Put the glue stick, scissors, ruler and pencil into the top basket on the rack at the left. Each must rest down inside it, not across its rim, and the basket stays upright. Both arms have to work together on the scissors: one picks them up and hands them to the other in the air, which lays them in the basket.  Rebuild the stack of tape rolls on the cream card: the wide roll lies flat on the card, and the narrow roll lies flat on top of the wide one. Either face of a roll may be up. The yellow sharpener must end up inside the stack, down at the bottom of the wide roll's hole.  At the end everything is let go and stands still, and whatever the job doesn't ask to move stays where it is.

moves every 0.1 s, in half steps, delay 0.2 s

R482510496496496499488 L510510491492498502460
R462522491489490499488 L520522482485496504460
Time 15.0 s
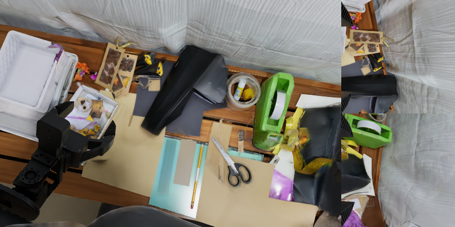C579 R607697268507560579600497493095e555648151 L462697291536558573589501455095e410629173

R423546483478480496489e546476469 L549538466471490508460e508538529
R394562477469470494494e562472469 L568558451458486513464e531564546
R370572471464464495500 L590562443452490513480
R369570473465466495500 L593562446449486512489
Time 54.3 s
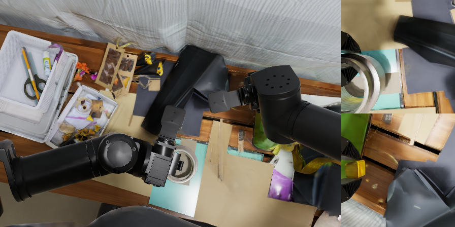C579 R557737307508598520478483596028e586622243 L497739264503600508595500469016e416652244

R381478435495492526490 L406462529
R374492426493492527490 L376484538
R375494428493492527490 L374490538
R375498434496494522490 L366494542
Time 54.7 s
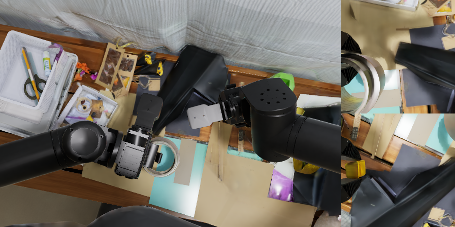C579 R533732294490598515475483595028e590623240 L480729270504600508595499469016e401643246

R371502435496496518490e461550486 L364492541
R367508436497496513490e443556488 L368492540
R370514440496498509490 L371492537
R369516446498498507490 L406494527e461438500
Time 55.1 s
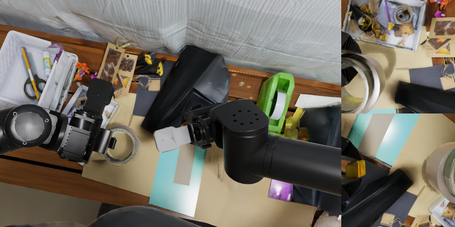C579 R508733281477597511474483595028e583630238 L454728278504600508595499468016e385628248

R375520451498498507490 L435498520e479462497
R407536463 L472500503
R437548474499500502490e440542471 L483500505
R476568488e457540464
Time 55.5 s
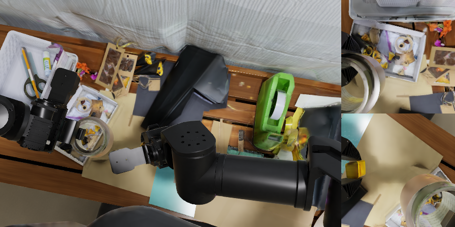C579 R482737271472596509473483595028e568639237 L440728282503600508595500468016e378617249

R491582490
R507566502
R507544502
R501520504
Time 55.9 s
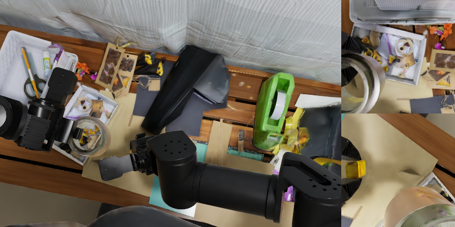C579 R479751269472596509474484595028e560645232 L440728282503600508595499468016e378617249

R502508501e497506490
Re502506491
hold
hold
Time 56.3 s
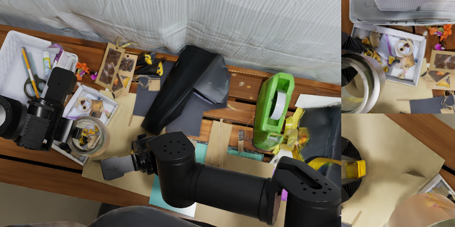C579 R479753269472596509474483595028e557646231 L439728282503600508595500468016e378616249

hold
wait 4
R501500502502500499521
R501500502500500500521
R500500500500500500518
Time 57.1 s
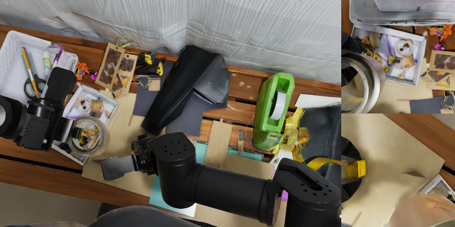C579 R479753269472596509474483595029e557647230 L439728282503600508595500469016e378616249

R499500498500500500507
R505478497
R511458495
R538426494499504504500
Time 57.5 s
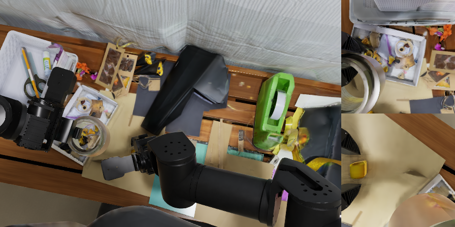C579 R480753269472596509474483595048e559646230 L439728282503600508595500469016e378616249

R562404492498510507500e603486476
R598414496495524512500e624486446 L515502496
R610432493493534519500 L528502490
R630448492493538519500 L567506478
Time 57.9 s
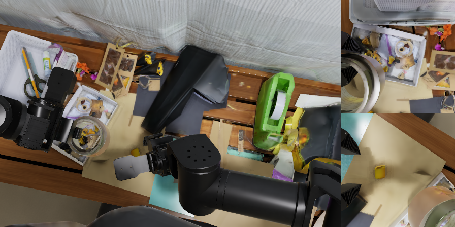C579 R493736267469595510483484597048e578643225 L440728282502600509595500469016e379619248

R629448494493538519500 L593506469
R629450494493538519500 L616506461
R630448498493538519500 L614506463
R629450496492538517500 L590520472
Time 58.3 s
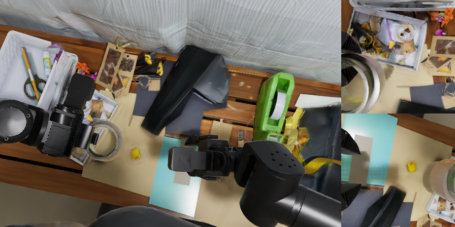C579 R521727266461591514512490599048e601636207 L454729277502600508595501469016e385629246

R630452498493536514500e557440412 L559534482
R595464499495526512500e536456434 L525540491
R562478498496518507500 L513536494e524524487
R524490498499508504500 L503520497
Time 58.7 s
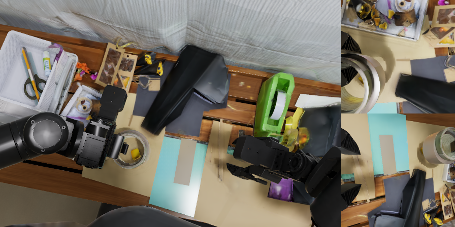C579 R545718265455587519536498593048e613626192 L467735273503600508595500469016e393639244

R510498499 L505506495
L506500498
L506500498
L506500498
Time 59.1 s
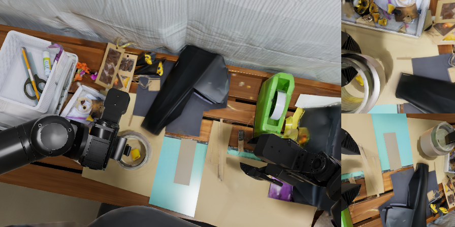C579 R549716265454587520539499592048e615623188 L467738273503600508595500469016e395641243

L506500498
hold
hold
hold
L501512502
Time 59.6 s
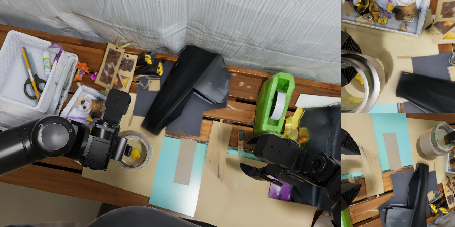C579 R548716265454587520539499592048e615623188 L468738273503600508595500469016e396642243

L501524502
L499536498
L499542496
L499534498
L500524500
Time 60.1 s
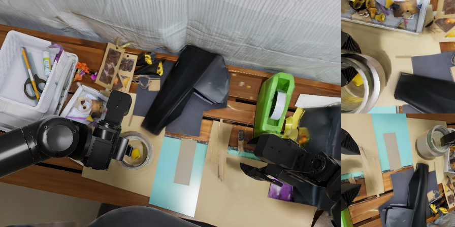C579 R548716265454587520539499592048e615623188 L468744273503600508595499468016e398643243

L501510502
hold
L500500500500500500518
L500500500500500500518
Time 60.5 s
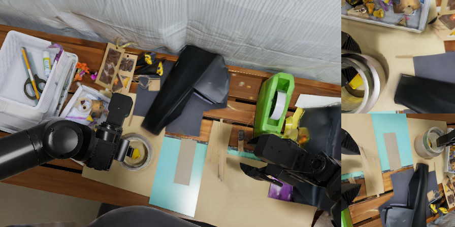C579 R548716265454587520539499592048e615623188 L468747273503600508595500468016e399644242

L500500500500500500515
L499500498500500500507
L498484499
L497468497
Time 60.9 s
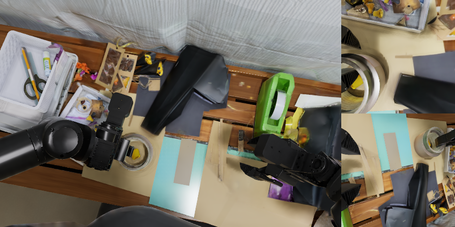C579 R548716265454586520539499592048e615623188 L468747273503600508595500468032e398644242

L495436495
L492410494
L471406501502500499527
L449412510502500499527e440440500
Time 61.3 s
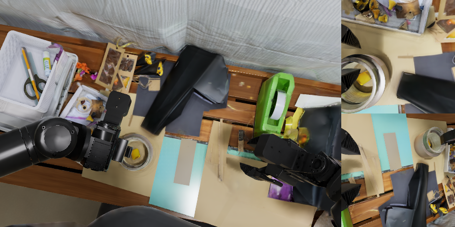C579 R548716265454586520539499592048e615623188 L467735272503600508595500469033e393639243

L427418513501500502521
L423420515501502502508
L442442514
L463462508
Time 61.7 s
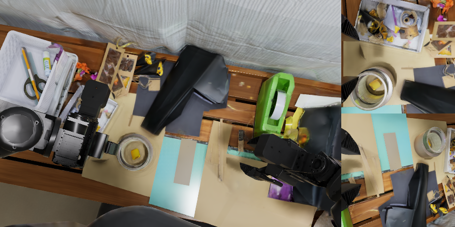C579 R548716265454586520539499592048e615623188 L455718274503600507595499469059e383627244

L484482500
L492494500
hold
hold
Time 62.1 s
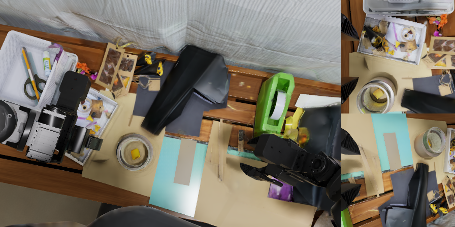C579 R548716265454586520539499592048e615623188 L450714275503600508595500468059e377617246

hold
hold
hold
hold
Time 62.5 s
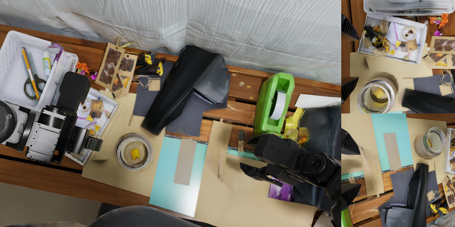C579 R548716265454586520539499592048e615623188 L450714275503600508595500468059e377617246

hold
hold
hold
hold
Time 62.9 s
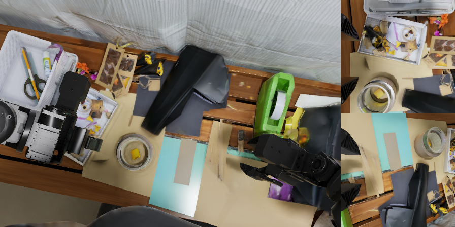C579 R548716265454586520539499592048e615623188 L450713275503600508595500468059e377617246

hold
hold
hold
hold
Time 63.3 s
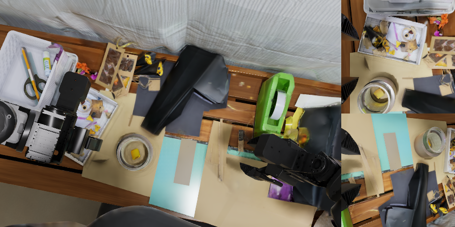C579 R548716265454586520539499592048e615623188 L450713275503600508595500468059e377617246

done
